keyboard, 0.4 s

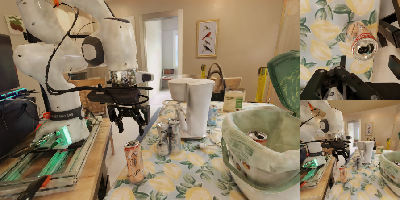R -76 237 454, 2 100 8, -95 0 30, 72. Camera 426, -1 27 96, 100 5 0

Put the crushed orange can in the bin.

> a2 f23 q4 x1
